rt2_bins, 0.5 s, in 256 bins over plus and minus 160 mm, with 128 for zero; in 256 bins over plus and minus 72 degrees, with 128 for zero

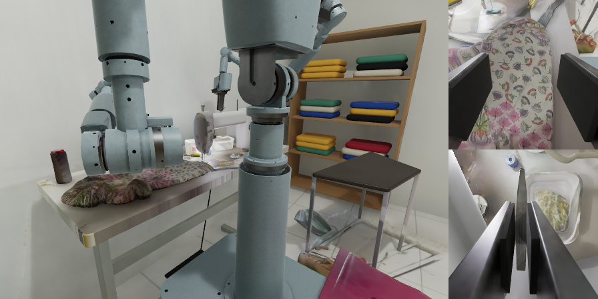R 502 -347 237, -9 24 -97, 91 -37 -18, 8. L 332 100 115, -1 -76 -65, -100 2 -1, 53. Camera -337 578 343, 63 -73 -26, -75 -66 0

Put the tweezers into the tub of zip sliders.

0 154 111 65 138 131 145 255 74 28 107 130 128 104 133
